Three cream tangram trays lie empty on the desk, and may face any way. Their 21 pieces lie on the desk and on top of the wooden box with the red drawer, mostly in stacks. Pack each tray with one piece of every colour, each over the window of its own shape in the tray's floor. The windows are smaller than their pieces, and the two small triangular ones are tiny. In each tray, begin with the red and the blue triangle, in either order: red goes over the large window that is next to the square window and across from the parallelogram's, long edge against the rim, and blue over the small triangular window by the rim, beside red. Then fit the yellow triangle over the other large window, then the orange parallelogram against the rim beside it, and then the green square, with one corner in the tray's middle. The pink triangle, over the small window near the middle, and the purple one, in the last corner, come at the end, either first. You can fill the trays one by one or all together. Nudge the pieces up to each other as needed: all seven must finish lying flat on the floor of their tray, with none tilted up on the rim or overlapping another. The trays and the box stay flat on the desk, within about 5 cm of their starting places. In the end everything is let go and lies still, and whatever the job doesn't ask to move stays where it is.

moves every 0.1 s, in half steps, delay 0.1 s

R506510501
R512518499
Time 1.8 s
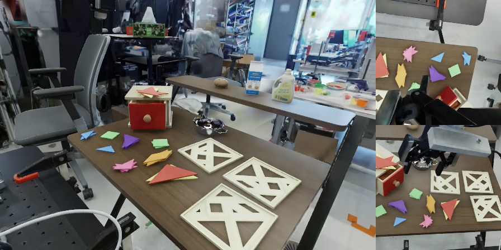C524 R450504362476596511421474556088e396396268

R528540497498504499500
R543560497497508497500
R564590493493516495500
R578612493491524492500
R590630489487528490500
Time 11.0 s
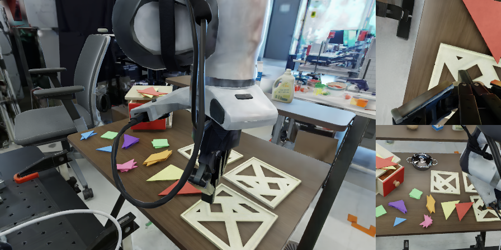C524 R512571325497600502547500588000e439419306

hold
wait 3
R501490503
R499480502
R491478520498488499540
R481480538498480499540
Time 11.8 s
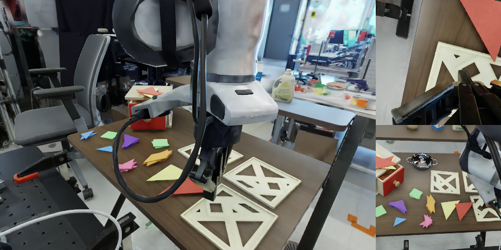C524 R513569326499600502546499589001e438419306

R464494563498462499540
R451508581498450499540
R450522583497440501540
R455530577498434499537
R471538555498440499528
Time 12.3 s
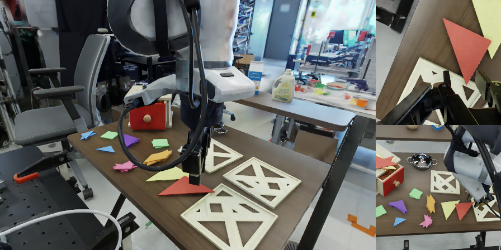C524 R506568339500600500523500597044e434418309

R483544538498446499519
R496542520498460499510
R505538509498470499500
R509530504500480500500
R511524500500488500500
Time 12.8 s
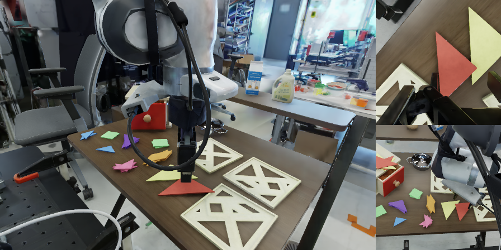C524 R502572346500600499497501600068e434420311

R511518500500492500500
R511516500500494500500
R510516502500494500500
R508516501502494501500
R508516501
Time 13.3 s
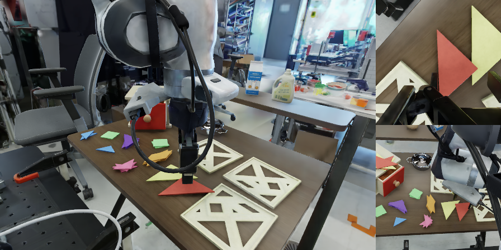C524 R502573346501600499494501600068e435421312

R506512501
R504508500
hold
R498498504
R497496503
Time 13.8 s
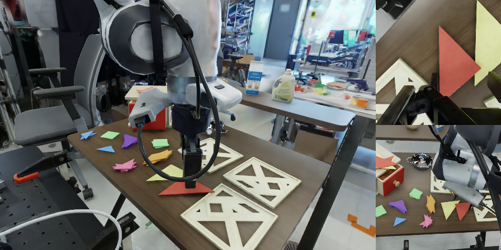C524 R504575345500600499492501600068e437422312

R497496501
R498496499
R498496499
R498496499
R498496499
R498496499
R498496499
R498496499
R498496499
R498496499
R498496499
R496498498
R496498498
R496500498
R497500497
R490500493500498496500
R482500490500498489500
R482508492500498489500
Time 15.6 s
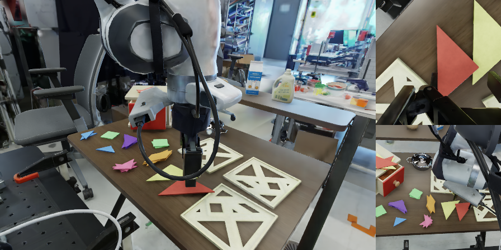C524 R504575346501600500493500600068e437422312

R484514493499498493500
R489512495
R497512497
R501516498
R503516499
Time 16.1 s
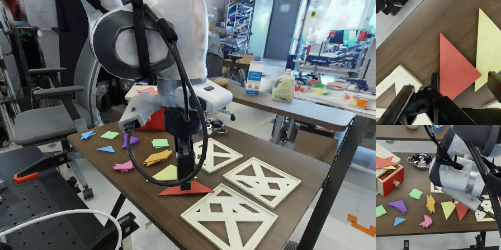C524 R501576345504600500491500600068e436422312

R502520501
R502524501
R502526501
R502528501
R503524503
R503522503
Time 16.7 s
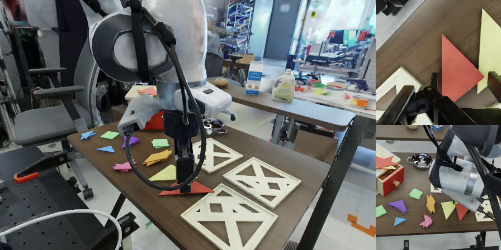C524 R501577344504600500492501600068e436422313

R504518506
R504516506
R504516506
R504516506
R505516504
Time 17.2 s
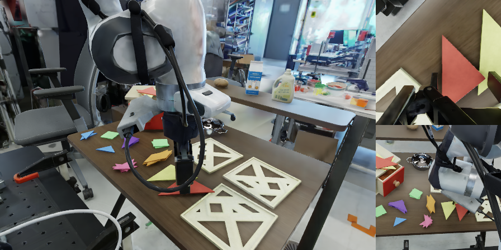C524 R501578344505600500492501600068e437423313

R505512504
R507508505
R507502505
R505498502
R504498502
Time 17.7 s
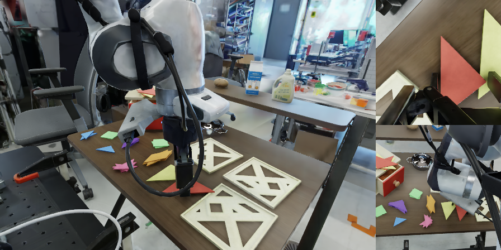C524 R501580345505600500491501600068e437424314

hold
hold
hold
hold
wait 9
R496498498500500500460
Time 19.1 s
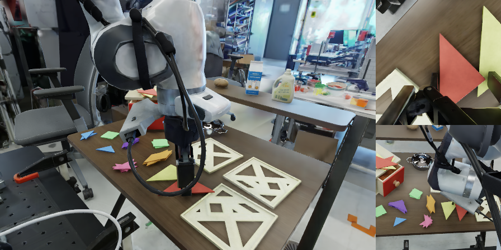C524 R502580345506600500492501600068e438424314

R496498498500500500460
R496498498500500500460
R496498498500500500460
R496498498500500500460
R497498497500500500460
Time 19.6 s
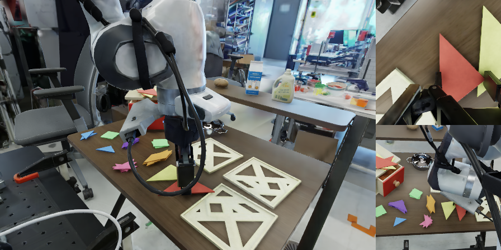C524 R502580345506600500492500600058e438424314

R496498498
R496498498
R496498498
R496498498
hold
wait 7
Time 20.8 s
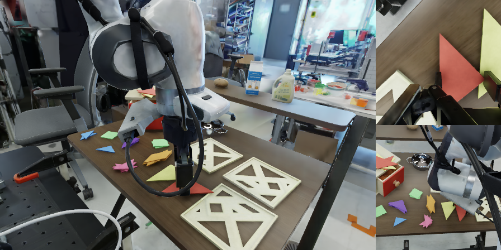C524 R501580345505600500492500600058e437424314

R504498502
R504498502
R504498502
R504498502
R504498502
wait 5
R503490499
R503478499
R511462485499516502490
R517446466501530503490
R531450429501556507490
R544460399502576510490
R547478388502590510490
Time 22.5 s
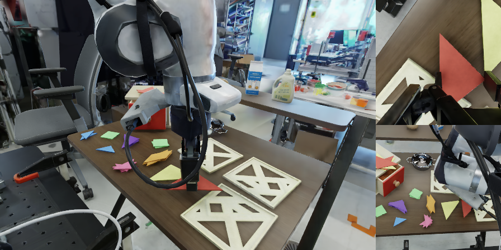C524 R506573340506600500509499600058e436421311

R550492386501596512490
R541506407500586509490
R536514428500576509490
R528522462501556507490
R521530483499540506490
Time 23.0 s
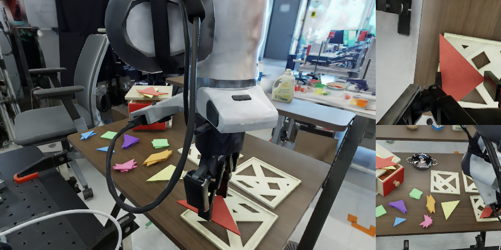C524 R514571320501600500558499582058e438419307

R517536496498524504490
R514538502498514504490
R514534504498508504490
R513532506499506502490
R513526506
